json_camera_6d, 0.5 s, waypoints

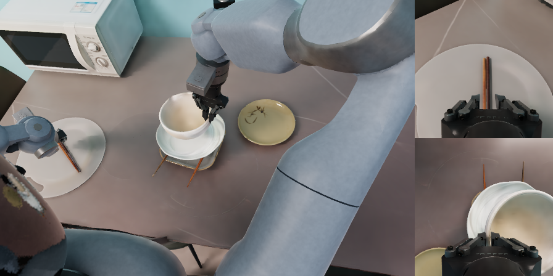R 4 -49 826, -4 53 85, -91 -37 20, 9. L -525 20 1017, -28 10 96, 75 -59 28, 27. Camera 858, -11 -54 -84
{"right": {"position": [0.004, -0.049, 0.826], "rotation": [-0.421, 0.759, -0.497, -0.906, -0.374, 0.197], "gripper": 0.009}, "left": {"position": [-0.525, 0.020, 1.017], "rotation": [-0.594, -0.799, -0.090, 0.755, -0.592, 0.282], "gripper": 0.027}}

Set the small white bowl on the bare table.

{"right": {"position": [0.106, 0.001, 0.761], "rotation": [-0.408, 0.789, -0.460, -0.913, -0.354, 0.203], "gripper": 0.000}, "left": {"position": [-0.525, 0.020, 1.017], "rotation": [-0.594, -0.799, -0.089, 0.754, -0.592, 0.283], "gripper": 0.028}}
